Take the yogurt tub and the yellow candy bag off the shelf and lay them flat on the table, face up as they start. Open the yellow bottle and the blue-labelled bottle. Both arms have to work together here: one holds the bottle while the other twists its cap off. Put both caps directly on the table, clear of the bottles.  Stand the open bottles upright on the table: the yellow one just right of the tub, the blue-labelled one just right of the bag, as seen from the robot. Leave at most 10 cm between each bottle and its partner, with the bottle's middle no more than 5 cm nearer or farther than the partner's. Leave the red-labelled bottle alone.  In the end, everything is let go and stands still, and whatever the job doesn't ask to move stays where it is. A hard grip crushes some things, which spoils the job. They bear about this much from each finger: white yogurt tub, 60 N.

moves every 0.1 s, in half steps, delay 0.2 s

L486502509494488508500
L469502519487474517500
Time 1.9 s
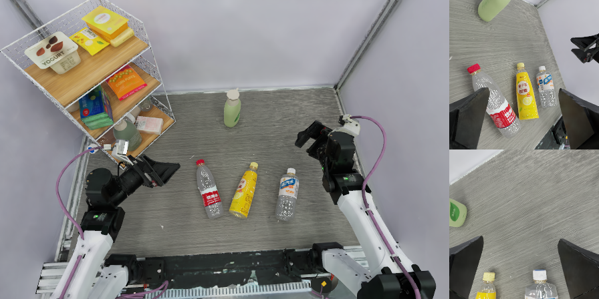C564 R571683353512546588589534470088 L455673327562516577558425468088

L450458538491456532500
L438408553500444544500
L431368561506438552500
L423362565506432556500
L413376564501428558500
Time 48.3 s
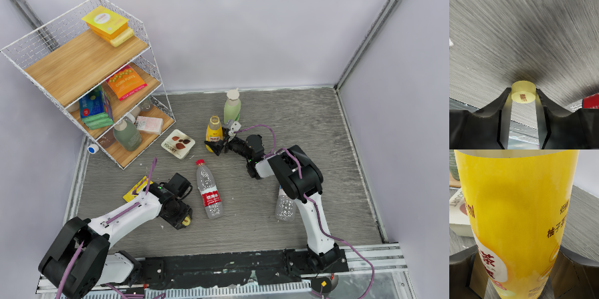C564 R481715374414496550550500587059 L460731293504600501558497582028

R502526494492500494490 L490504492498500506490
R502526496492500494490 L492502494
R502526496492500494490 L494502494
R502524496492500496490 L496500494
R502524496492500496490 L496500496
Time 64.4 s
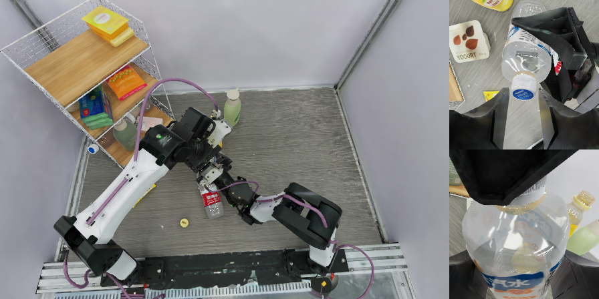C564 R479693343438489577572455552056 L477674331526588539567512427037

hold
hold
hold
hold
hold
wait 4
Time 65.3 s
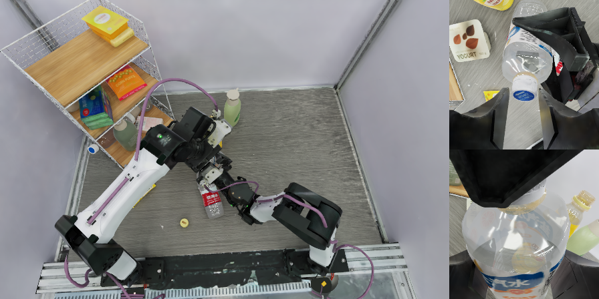C564 R479693343438489577572455552056 L477675331526589539567513427037

hold
L500498500498500500463
L500498500498500500463
L500498500500500500472
L502498500500502500472
L500498500500502500472
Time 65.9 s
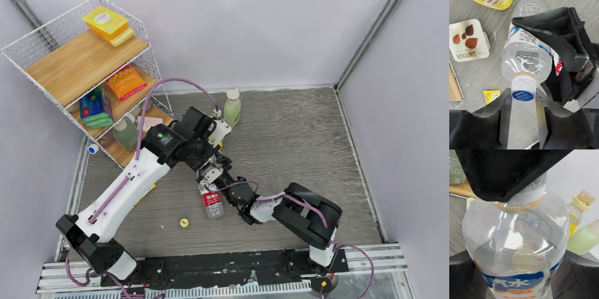C564 R479693343438489577572455552056 L477675331525589538567512427029

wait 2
L500498500493476488490
L500498502485452477490
L498500502474412459490
L494500502466380444490
L494500502461360436490
L494500502457348432490
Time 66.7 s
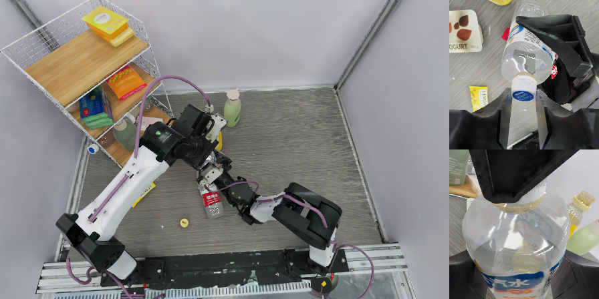C564 R479693343437489577572455552056 L477675331526589538586497449029

L494498500457344430490
R502494502 L494494498459340428490
R502492502 L494492496461344430490
R502492502 L494490496461346432490
R502492502 L496492496465368440490
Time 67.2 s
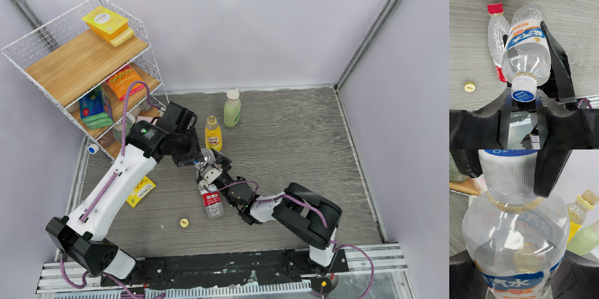C564 R479694343436490577571454553056 L475676331526589538584460538029

R502492502 L498496498468386449490
R502494502 L494496492477424467490
L491496486483452481490
L485478479490474490490
L479464471494484496490
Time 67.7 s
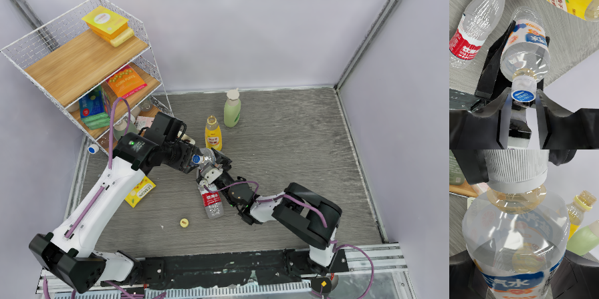C564 R479693343437488577572454552056 L475674330526589539534454582029

L477456473498490498490
L479452475500494498490
R500504500 L483468479
R500506500 L483486481
R500506500 L483498481496496502490
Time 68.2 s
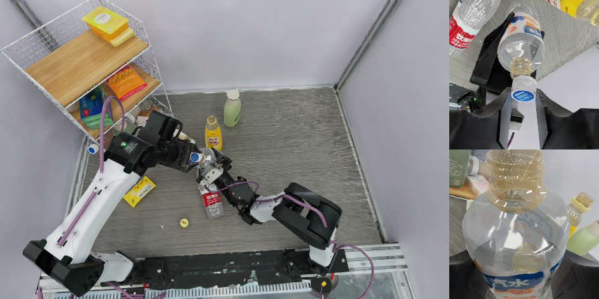C564 R479692343437488577573455552056 L475667329527587541528452583029

R500504500 L485500483496496502490
R500504500 L485498485
R500506500 L485498485
R500504500 L487498487
R500504500 L488500489
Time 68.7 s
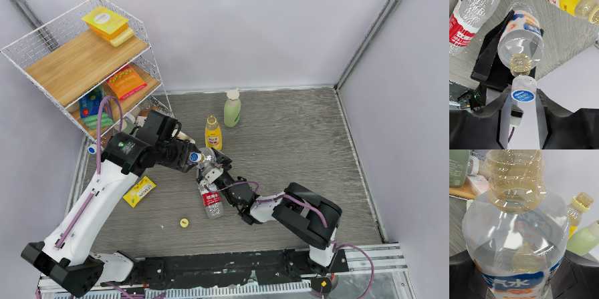C564 R479692343437488577573455552056 L474666328526588540527453584029

R500504500 L494506494
L496510498
L498510500
L500510500
L500508502
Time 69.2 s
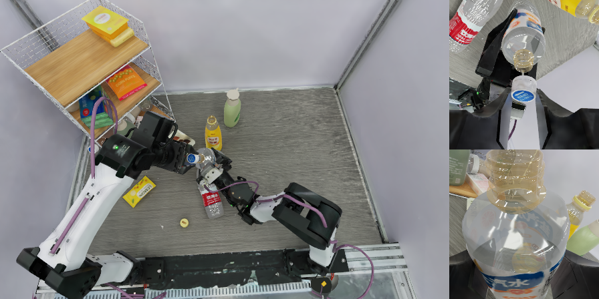C564 R479693343437489577572455552056 L473666327526588540526454585029

L500506502
L500504502
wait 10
L490508500498494498490
L478516497496488498490
L443540483490476498490
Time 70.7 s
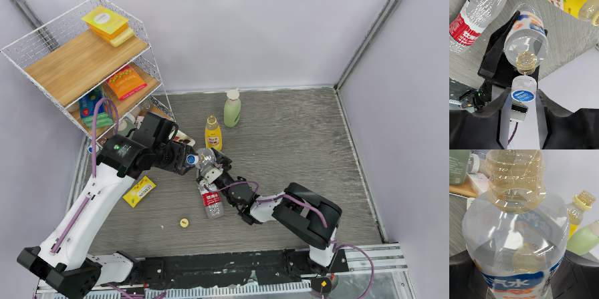C564 R479693343437489577572454552056 L472667326525588539527455585029

L413548470486468497490
R496502498492502498490 L388558459484460497490
R492506498486506495490 L382562457484458497490
R472480491480506499490 L384570455482458497490
R455442482478508505490 L386576455480458497490
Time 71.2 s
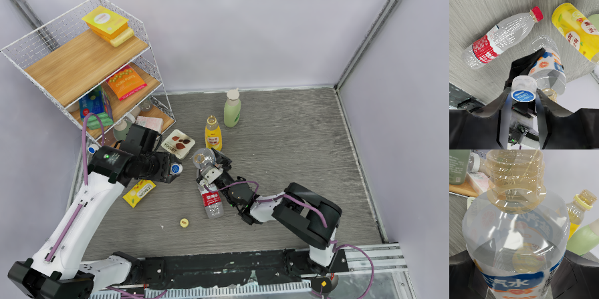C564 R479695343438492578572455553056 L454680321515593533507465594029

R439402471477506515490 L388576457480458495490
R435386467479506519490 L388578459482460495490
R439412469477508519490 L388578459482462497490
R441446471475508517490 L388578461484464497490
R443492473473508515490 L386580461484464499490
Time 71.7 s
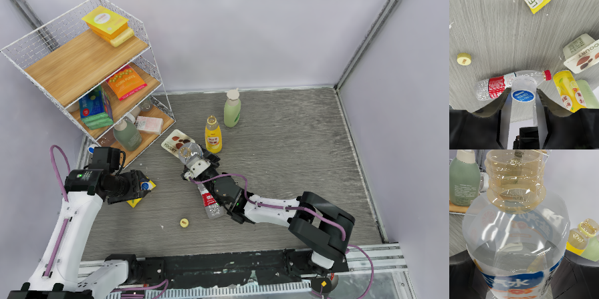C564 R465674339440492579577470556056 L424699311503598520470481594029

R443518473473508515490 L384582463484464499490
R443562475475508513490 L384584463482466501490
R439600477475506511490 L381588465480464501490
R441628475476506509490 L399582470482472501490
R443626477477506513490 L417576474486476501490
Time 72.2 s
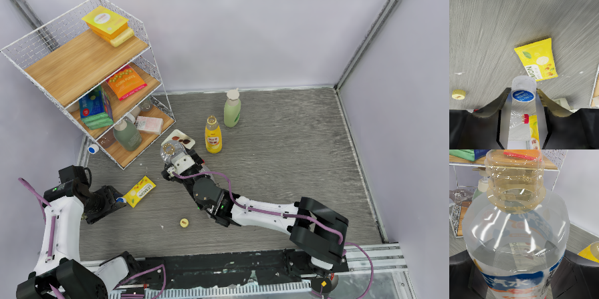C564 R455676334442496581581485557056 L402715304499600509444492582029

R445608478481506517490 L453564484490490502490
R447592478485504519490 L476556489494498500490
R457572480489504518490 L496542492
R465560484493504514490 L504532490496504498490
R478546489495504512490 L506518490
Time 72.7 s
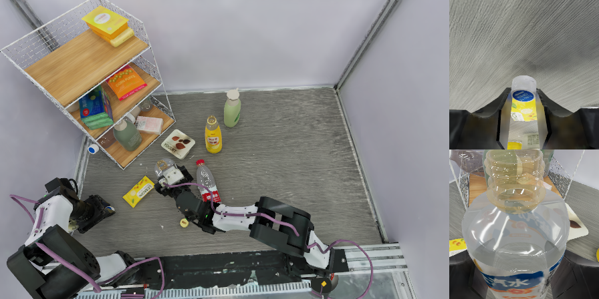C564 R445701331443505582582494557056 L391728301499600502434497575029

R486536493500502510490 L504508492496504498490
R494528494500502506490 L504504492496504498490
R496522494 L506504490494504496490
R498516494 L506504490494504496490
R498516494 L506504490494504496490
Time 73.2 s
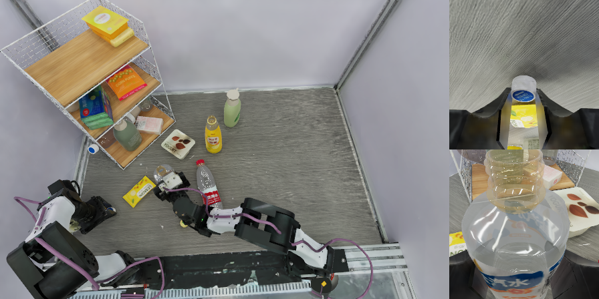C564 R443708330444505582583498556056 L391730301498600503434496575029

R498516492 L506502490496502496490
R498516492 L504500492
R498516492 L504498494
R498516492 L506498494
R498514492 L504498498
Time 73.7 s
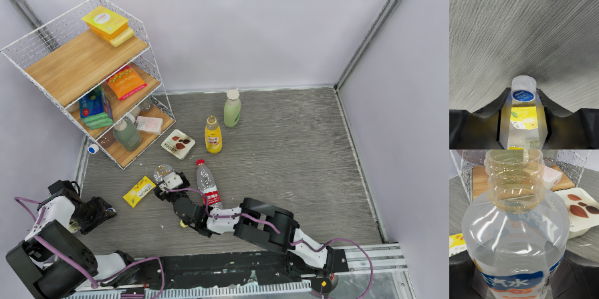C564 R443708330444504583583499556056 L391730300499600502435498576029

R498514494
R498514496
R498514496
R500514498498498494490
R500514498498498494490 L500498504
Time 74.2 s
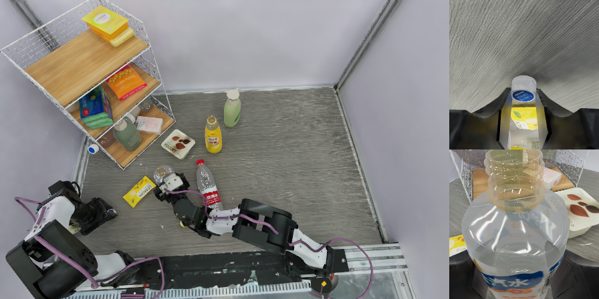C564 R442708329445502583583500555056 L392730299500600500435500576029

R500514498498498494490
R500514498498498494490
R502514498498500494490
R502512498
R502512498
R502514498
R502512498
R502512498
R502512498
R502512498
R502512498
R502512498
R502512498498498496532 L500500502500500500532
R502510498498498496532 L500500502500500500532
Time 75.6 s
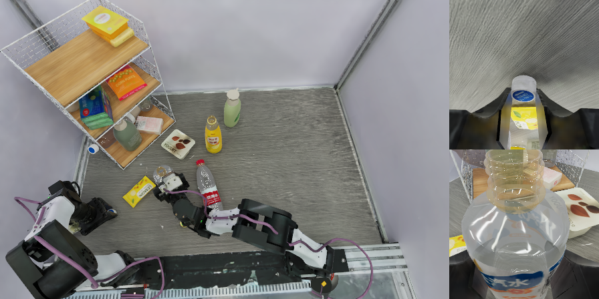C564 R442708329445503583583500555056 L391730299500600501435500576029

R502510498498500496529 L500500502500500500530
R502488502502500506500
R498458506505500516500
R498450506505502518500
R496450508505502518500
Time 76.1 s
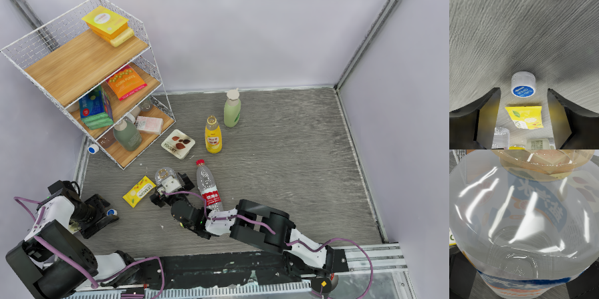C564 R443716328445512582582493556087 L391730300500600501435499576059

R496452508505502518500
R498456506505502516500
R504460500503502512500 L504492492496500498500
R514466493502504508500 L511484486494500496500
R529468471498504504500 L515460481492500494500
